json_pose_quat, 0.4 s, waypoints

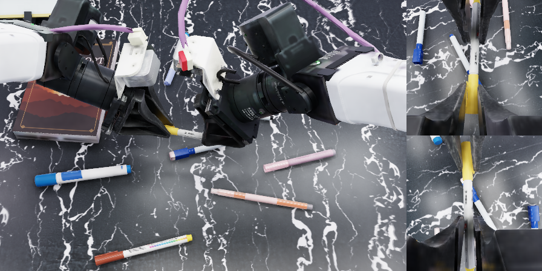R 286 -20 80, 16 74 -66, 97 -23 -2, 9. L 302 43 77, -18 -91 -37, -98 20 -1, 12. Camera -117 -2 701, 54 -2 -84, -2 -100 1
{"right": {"position": [0.286, -0.020, 0.080], "rotation": [0.264, -0.718, -0.560, -0.319], "gripper": 0.009}, "left": {"position": [0.302, 0.043, 0.077], "rotation": [0.432, 0.522, -0.643, 0.357], "gripper": 0.012}}

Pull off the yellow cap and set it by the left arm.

{"right": {"position": [0.372, -0.157, 0.068], "rotation": [0.251, -0.732, -0.553, -0.308], "gripper": 0.000}, "left": {"position": [0.219, 0.199, 0.063], "rotation": [0.350, 0.649, -0.546, 0.397], "gripper": 0.000}}
